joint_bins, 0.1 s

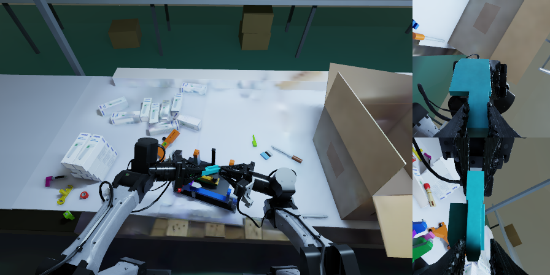R joints 5 77 30 54 -68 -55, 295 -46 262, 29 96 4, 45 -17 88, 22. L joints -11 72 57 -21 61 -84, 283 26 277, 21 -94 -28, 49 -15 86, 16. Camera -53 -8 872, 62 3 -78, 4 -100 -1

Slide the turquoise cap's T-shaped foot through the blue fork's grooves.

125 127 127 129 125 129 58 128 128 128 129 128 128 0
